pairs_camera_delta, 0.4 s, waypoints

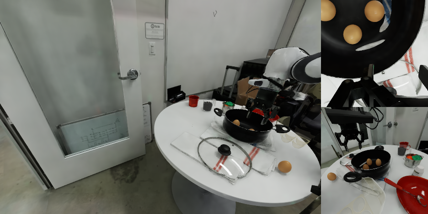R 483 68 652, -14 93 34, 37 37 -85, 66. Camera 516, 1 -89 -46

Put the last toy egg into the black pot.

position x=+60 y=+84 z=-139 rotation rx=+7.5 ry=-8.1 rz=-11.0 grip=+1
